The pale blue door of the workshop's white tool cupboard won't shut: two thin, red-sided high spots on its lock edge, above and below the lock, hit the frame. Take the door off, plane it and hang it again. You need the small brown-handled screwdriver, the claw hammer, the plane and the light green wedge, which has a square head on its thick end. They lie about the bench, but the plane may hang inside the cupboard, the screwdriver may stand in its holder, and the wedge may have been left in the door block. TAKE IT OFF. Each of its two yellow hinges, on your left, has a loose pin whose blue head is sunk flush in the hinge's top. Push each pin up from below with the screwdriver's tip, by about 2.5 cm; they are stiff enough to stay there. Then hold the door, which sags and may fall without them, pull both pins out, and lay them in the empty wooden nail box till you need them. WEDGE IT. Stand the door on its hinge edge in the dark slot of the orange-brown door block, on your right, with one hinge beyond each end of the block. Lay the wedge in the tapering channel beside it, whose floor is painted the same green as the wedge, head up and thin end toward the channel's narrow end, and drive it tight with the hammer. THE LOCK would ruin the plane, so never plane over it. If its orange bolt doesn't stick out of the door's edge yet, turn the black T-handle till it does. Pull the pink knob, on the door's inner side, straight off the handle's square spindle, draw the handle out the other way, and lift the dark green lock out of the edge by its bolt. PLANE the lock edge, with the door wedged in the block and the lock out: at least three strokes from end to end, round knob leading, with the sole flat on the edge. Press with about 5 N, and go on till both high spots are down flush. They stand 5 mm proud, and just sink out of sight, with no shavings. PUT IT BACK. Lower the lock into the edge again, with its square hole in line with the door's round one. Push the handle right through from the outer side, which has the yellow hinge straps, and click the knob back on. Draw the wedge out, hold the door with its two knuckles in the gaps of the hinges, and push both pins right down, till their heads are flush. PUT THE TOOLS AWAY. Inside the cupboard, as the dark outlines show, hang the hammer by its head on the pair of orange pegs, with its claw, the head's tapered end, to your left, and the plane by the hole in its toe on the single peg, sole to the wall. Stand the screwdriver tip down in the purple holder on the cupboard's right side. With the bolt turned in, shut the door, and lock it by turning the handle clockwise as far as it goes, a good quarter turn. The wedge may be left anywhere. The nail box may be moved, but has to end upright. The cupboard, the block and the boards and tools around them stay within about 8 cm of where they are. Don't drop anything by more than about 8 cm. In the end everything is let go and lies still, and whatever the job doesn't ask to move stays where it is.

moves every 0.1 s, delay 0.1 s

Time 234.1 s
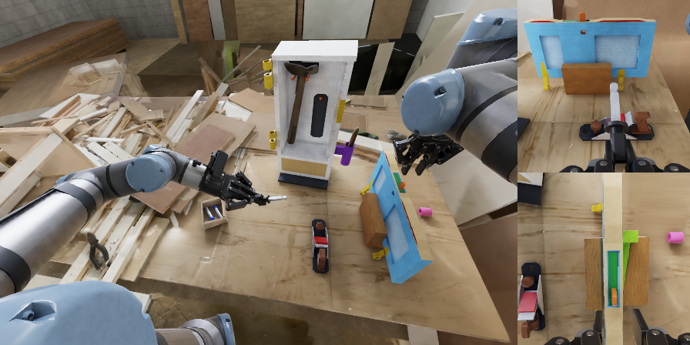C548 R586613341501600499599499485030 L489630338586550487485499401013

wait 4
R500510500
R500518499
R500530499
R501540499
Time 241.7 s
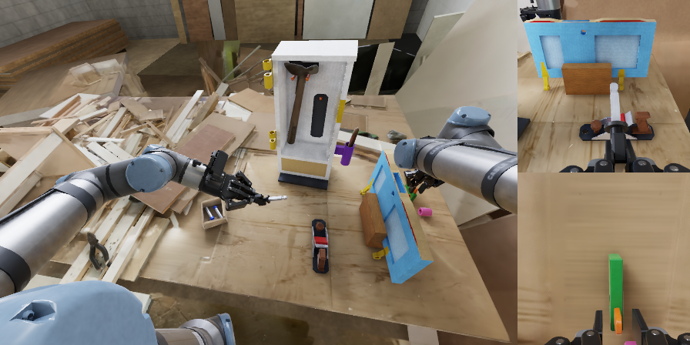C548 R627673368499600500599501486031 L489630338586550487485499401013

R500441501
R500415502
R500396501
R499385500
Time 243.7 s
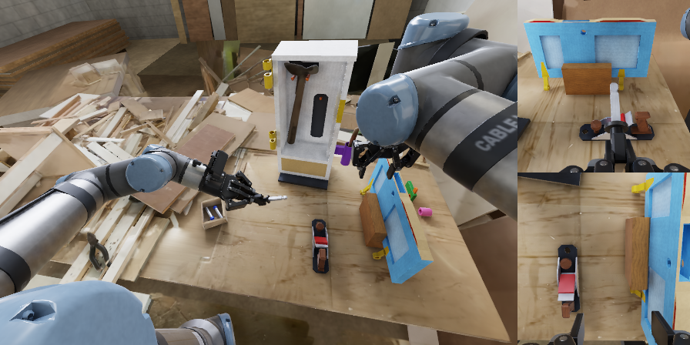C548 R559612336499600493599500486063 L489630338586550487485499401013

R418559461
R435579470
R458596481
R475608490
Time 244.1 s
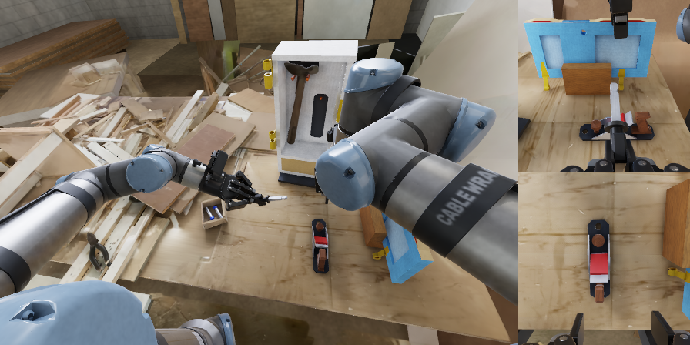C548 R538624327499600492599500485063 L489630338586550487485499401013

R487601496
R494589499
R498562499
R499539499
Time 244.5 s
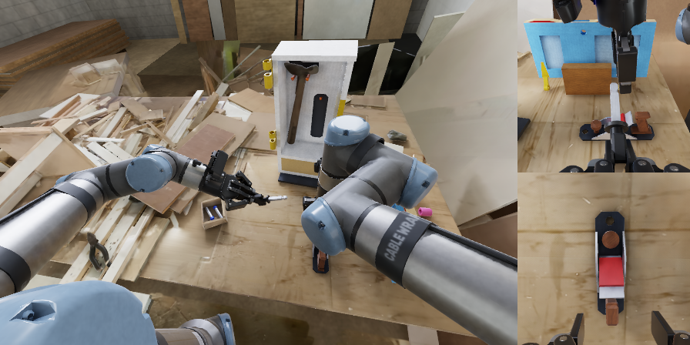C548 R533648325499600492599500485063 L489630338586550487485499401013

R500521499
R500510500
R499504500
hold
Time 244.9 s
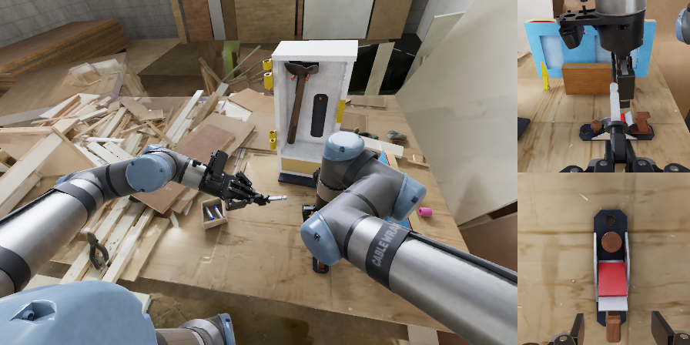C548 R533656325499600492599500485063 L489630338586550487485499401013

hold
hold
hold
hold
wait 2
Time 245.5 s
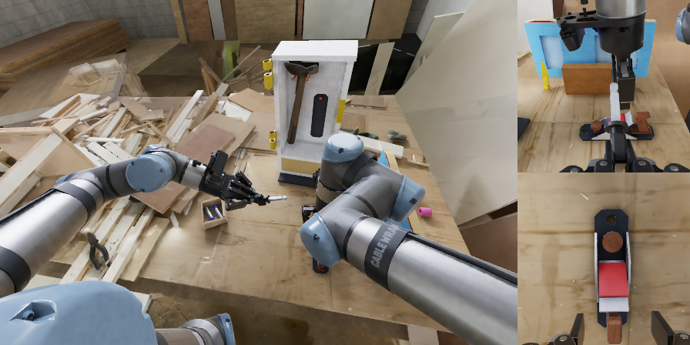C548 R533656325499600492599500486063 L489630338586550487485499401013

hold
hold
hold
hold
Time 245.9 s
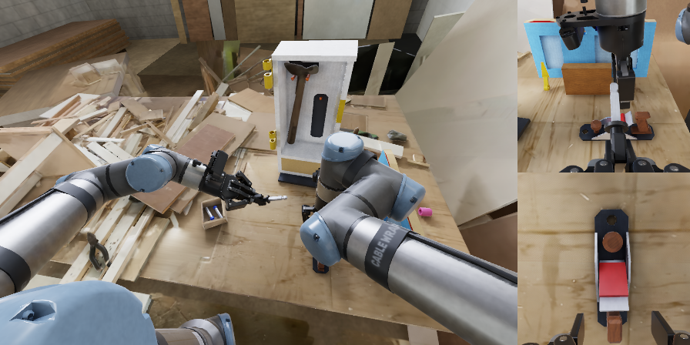C548 R533656325498600492599500486063 L489630338586550487485499401013

R501511499
R500521499
R500537497499500500500
R500551496
R500553496
R500551495
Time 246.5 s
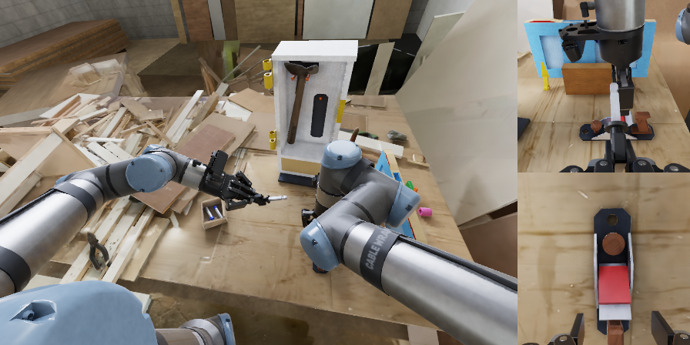C548 R533662325498600492599500486063 L489630338586550487485499401013

R500542496
R500534496
R500523497
R500515497
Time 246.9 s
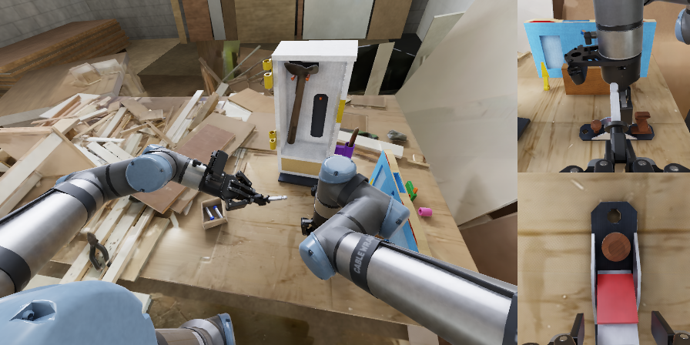C548 R533673324498600491599500485063 L489630338586550487485499401013

R500509498
R500505498
R500504499
R500503499
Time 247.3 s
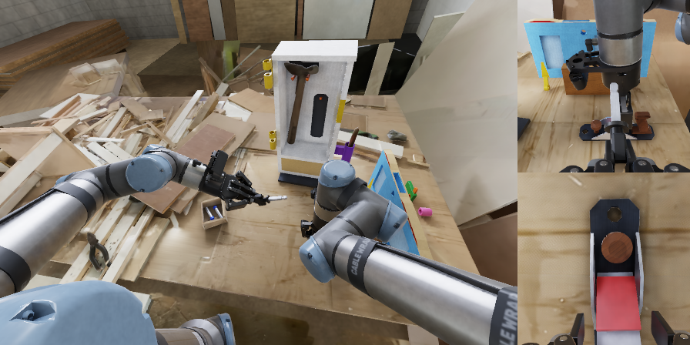C548 R533675324498600491599500485063 L489630338586550487485499401013

R500502499
hold
hold
hold
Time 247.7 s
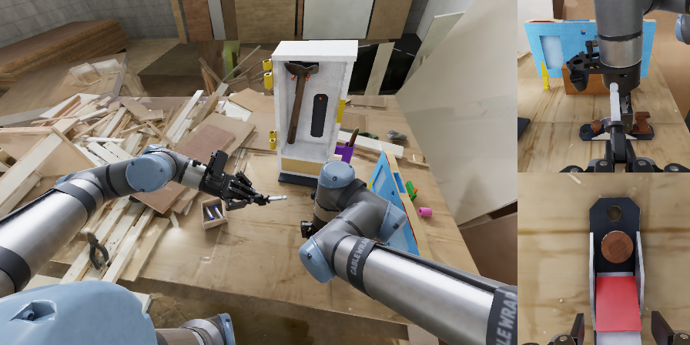C548 R533676323498600491599500485063 L489630338586550487485499401013

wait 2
R500500500500500500460
R500500500500500500460
R500500500500500500460
hold
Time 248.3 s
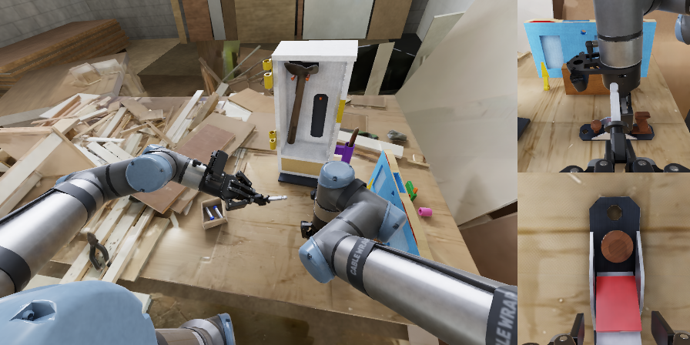C548 R533676323498600491599500485057 L489630338586550487485499401013

R500500500500500500460
R500500500500500500461
R501499500500500500461
R501499500500500500461
